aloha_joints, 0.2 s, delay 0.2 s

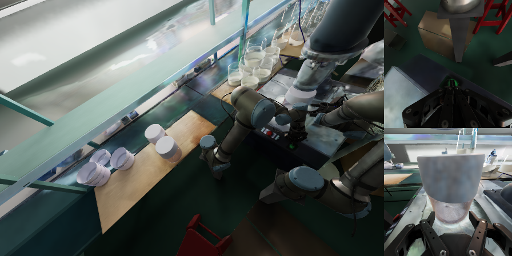R joints -100 -123 -116 -6 150 -62, 592 -282 108, 38 82 -43, 91 -42 0, 88. L joints -127 -122 -101 -54 67 136, 312 -262 -3, -36 -22 -91, -16 97 -18, 0. Camera -327 -4 966, 41 47 -79, 48 -84 -25
[-2.218, -2.127, -1.769, -0.946, 1.173, 2.376, 0.00, -1.748, -2.146, -2.019, -0.111, 2.622, -1.074, 1.00]

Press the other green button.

[-2.235, -2.150, -1.778, -0.908, 1.170, 2.358, 0.01, -1.748, -2.146, -2.019, -0.111, 2.622, -1.074, 1.00]
